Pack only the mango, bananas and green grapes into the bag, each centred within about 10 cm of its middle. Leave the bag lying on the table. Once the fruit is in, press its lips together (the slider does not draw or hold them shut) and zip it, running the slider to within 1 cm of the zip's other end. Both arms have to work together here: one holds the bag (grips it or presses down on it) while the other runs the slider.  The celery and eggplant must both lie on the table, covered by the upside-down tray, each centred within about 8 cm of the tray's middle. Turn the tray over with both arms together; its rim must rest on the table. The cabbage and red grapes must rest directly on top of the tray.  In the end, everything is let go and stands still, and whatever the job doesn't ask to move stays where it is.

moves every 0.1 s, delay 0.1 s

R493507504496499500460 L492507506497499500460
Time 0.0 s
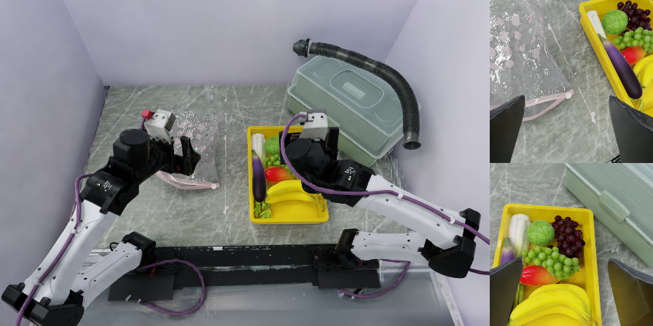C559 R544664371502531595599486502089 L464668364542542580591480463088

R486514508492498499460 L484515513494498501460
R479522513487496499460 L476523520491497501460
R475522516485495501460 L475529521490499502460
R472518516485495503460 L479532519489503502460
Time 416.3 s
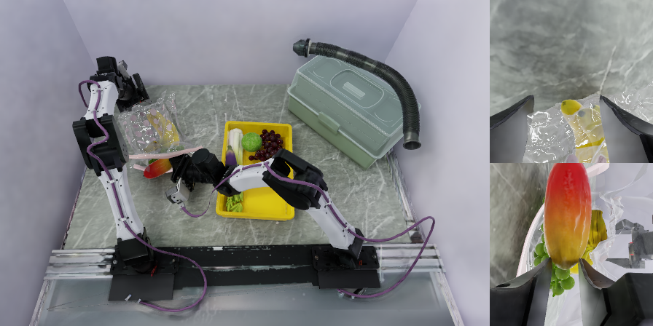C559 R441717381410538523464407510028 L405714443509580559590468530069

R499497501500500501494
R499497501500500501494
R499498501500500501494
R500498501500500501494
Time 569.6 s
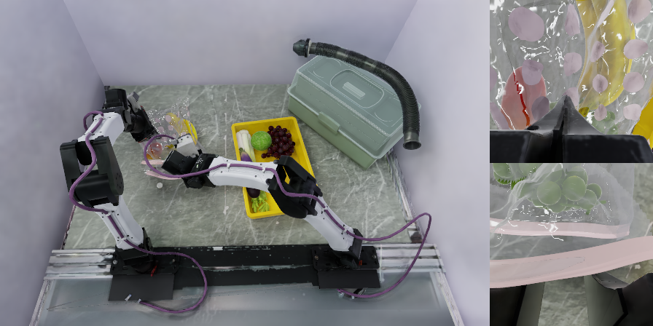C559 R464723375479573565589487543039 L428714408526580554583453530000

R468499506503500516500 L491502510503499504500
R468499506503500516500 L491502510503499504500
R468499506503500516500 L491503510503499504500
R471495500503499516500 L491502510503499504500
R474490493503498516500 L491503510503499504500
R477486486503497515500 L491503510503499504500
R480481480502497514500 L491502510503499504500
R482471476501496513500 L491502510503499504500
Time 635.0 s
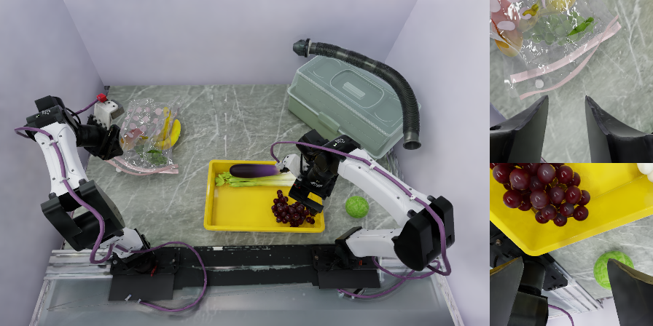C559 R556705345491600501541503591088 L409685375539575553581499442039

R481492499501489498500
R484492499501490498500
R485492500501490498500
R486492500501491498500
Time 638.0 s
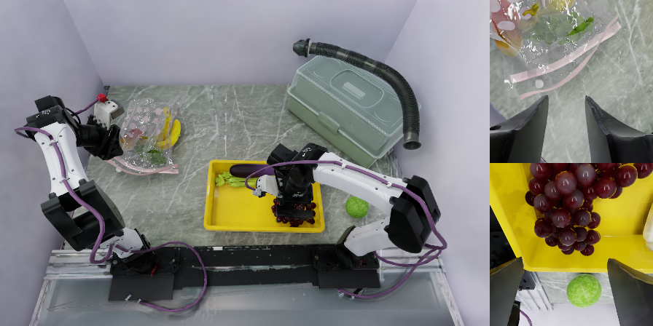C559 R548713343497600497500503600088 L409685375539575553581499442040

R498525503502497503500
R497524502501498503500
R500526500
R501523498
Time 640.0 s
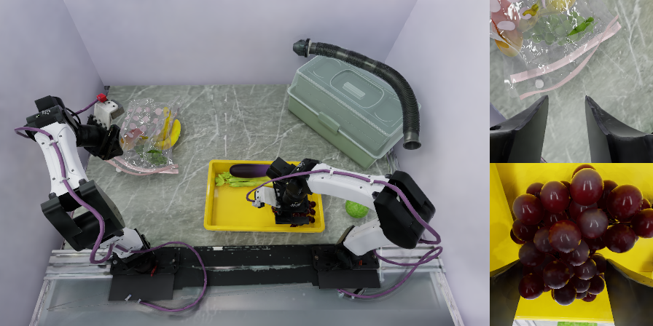C559 R547727343494600498496502600079 L409685375539575553581499442040

R501503500
R501503499
R501503499
R501503499
R501503499
R501503500
R501503500
R501503500
R501503499
R501503499
R501489499
R501474500
R503450501
R503428503
R518424513
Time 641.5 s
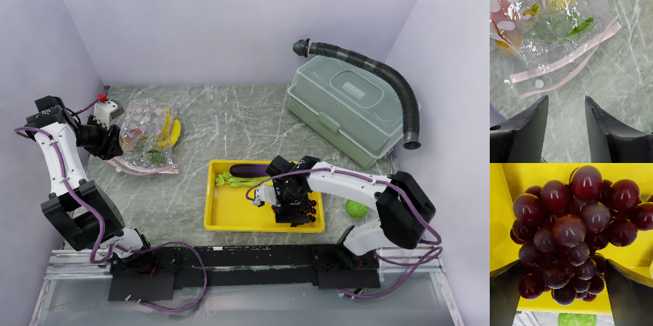C559 R546719344494600498496501600079 L409685375539575553581499442040

R537432519
R553457519497500497490
R553475516496497496490
R546486515496494498490
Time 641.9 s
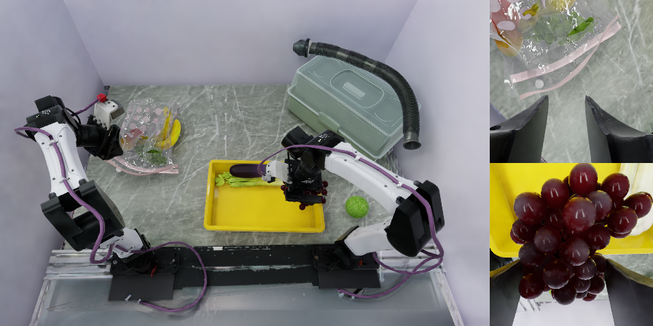C559 R557705354493600501503500600079 L409685375539575553581499442040

R531488510498493499490
R528488515499493501490
R528488519500494501490
R534489524500495501490
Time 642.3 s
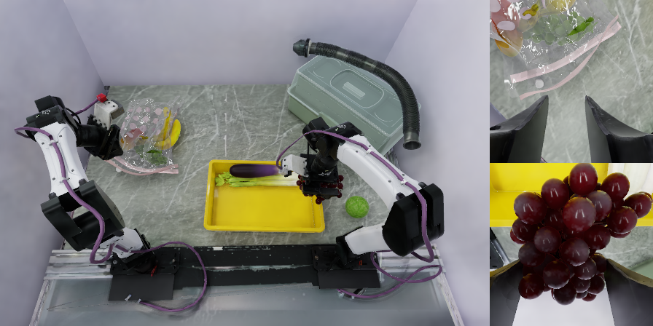C559 R566705358494600499500501600079 L409685375539575553581499442040

R527490519500496501490
R525491519499494501490
R527490521500494501490
R533490526500495501490
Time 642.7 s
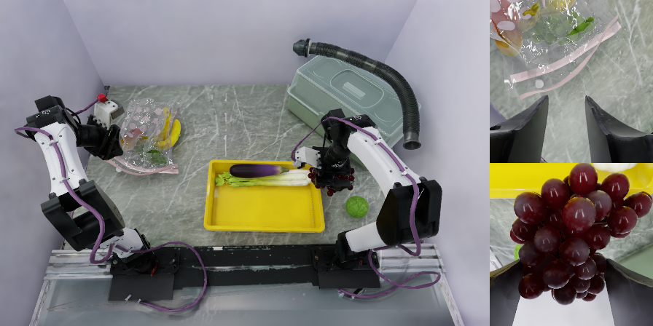C559 R576705366494600498499502600079 L409685375539575553581499442040

R527491520500497501490
R523500518500496502490
R522508517500495501490
R526515521501496502490
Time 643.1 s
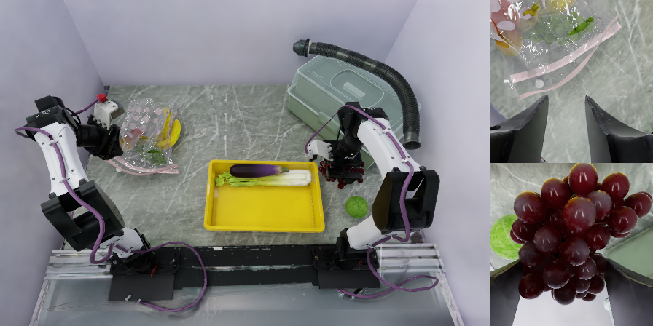C559 R585706371494600497499503600079 L409685375539575553581499442040

R519526518502497501490
R510530512502497501490
R501532505502497501490
R499525502
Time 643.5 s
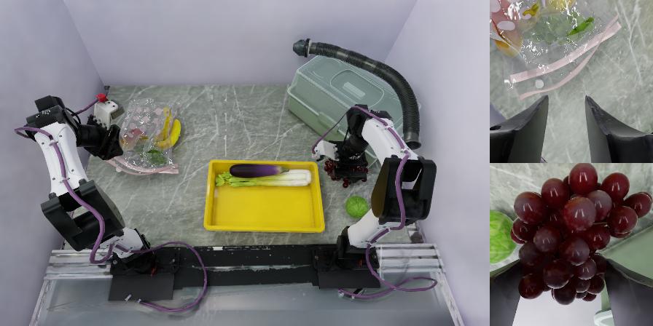C559 R591715375494600497499503600079 L409685375539575553581499442040

R499520503
R499515504
R499514502
R499511500
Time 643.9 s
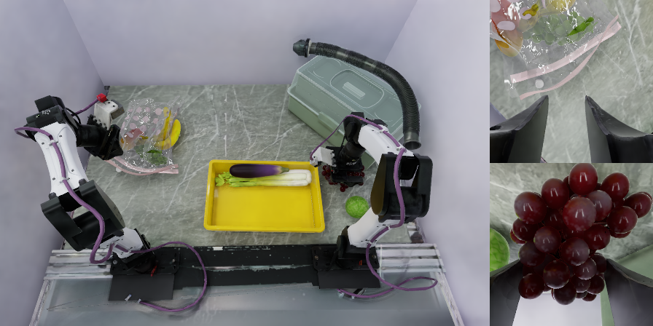C559 R591722376494600499497501600079 L409685375539575553581499442040

R499509499
R498508499
R498509498
R497510498
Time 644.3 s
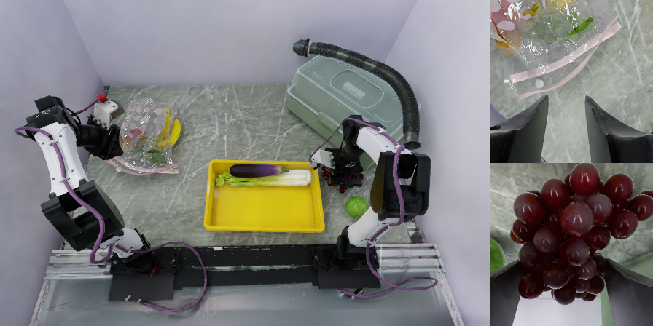C559 R591725376495600499497501600079 L409685375539575553581499442040

R497511497
R496510497498499503490
R495508498498499503490
R494506498498499504514
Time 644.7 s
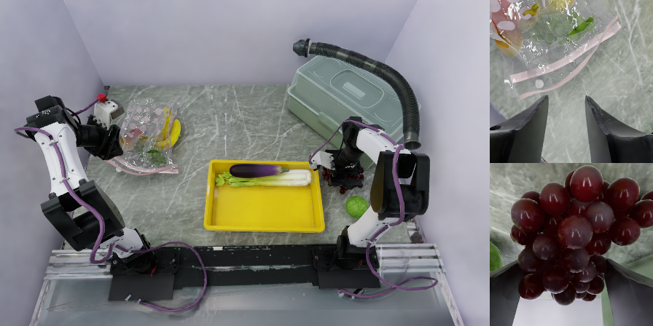C559 R592726376496600499498501600079 L409685375539575553581499442040

R493504498498499504509
R493504498498499504509
R494502496498500504500
R495501496498500503500
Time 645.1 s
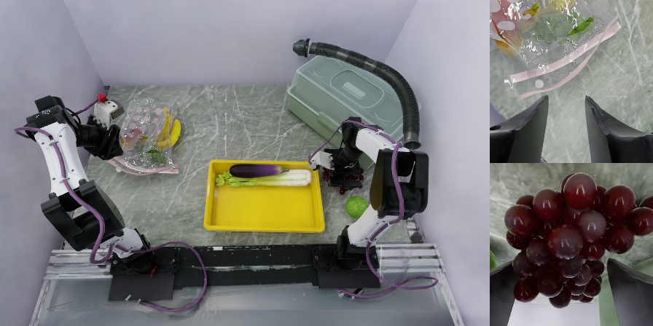C559 R591728377494600500497500600087 L409685375539575553581499442040

R497500496
R499499496
R500499496
R500499496
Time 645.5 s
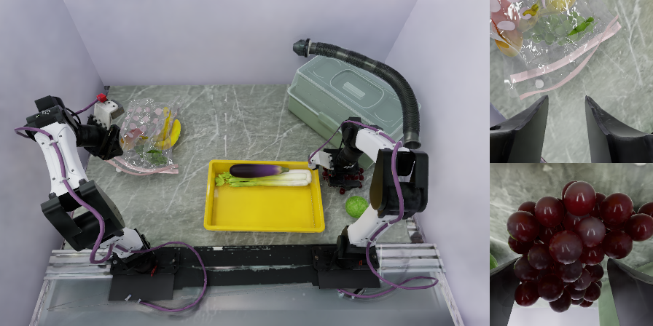C559 R590728377492600499497501600087 L409685375539575553581499442040

R501499497
hold
hold
hold
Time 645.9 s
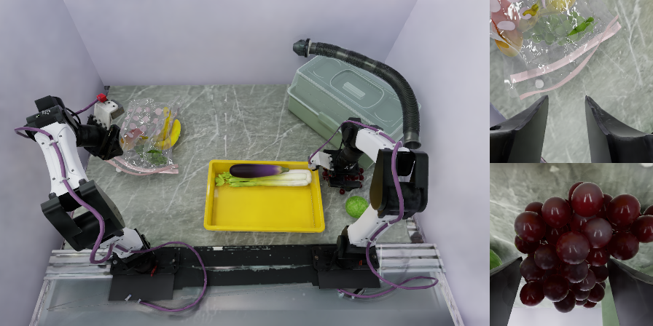C559 R590728376492600498497502600087 L409685375539575553581499442040

hold
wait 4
R500485501
R500471502
R501453502
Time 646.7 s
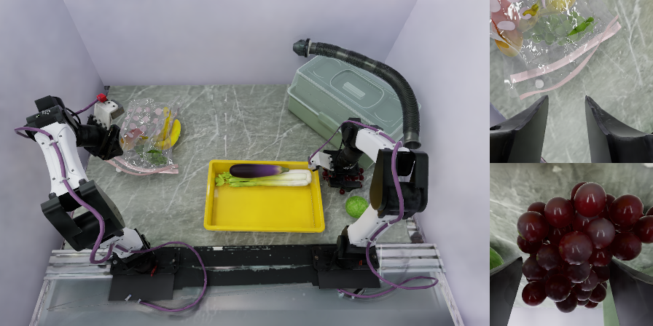C559 R590727375492600496497504600087 L409685375539575553581499442040

R501438505
R491434502504500500474
R481436497503500500474
R466455492503500501481
